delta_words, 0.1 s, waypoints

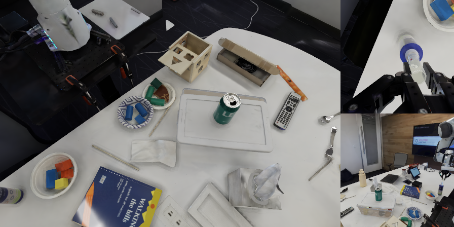R -543 499 38, -1 100 1, 93 2 -37, 24. Camera 728, 1 89 45, 100 -1 0

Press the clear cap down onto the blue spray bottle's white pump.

R right 2 down 6 near 3 tipaway 0 close 24
